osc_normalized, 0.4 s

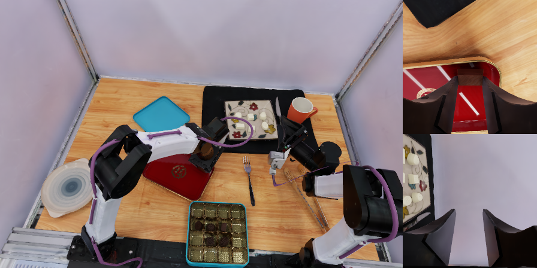R 412 -226 179, 71 71 0, 0 0 100, 43. L 308 23 26, 29 -16 -94, -47 -88 0, 36. Camera -110 20 847, 56 2 -83, 8 -100 3

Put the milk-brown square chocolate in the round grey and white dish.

[0.000, 0.000, 0.002, 0.000, 0.000, 0.000, -0.04, -0.151, 0.575, 0.185, -0.013, -0.007, 0.366, 0.40]
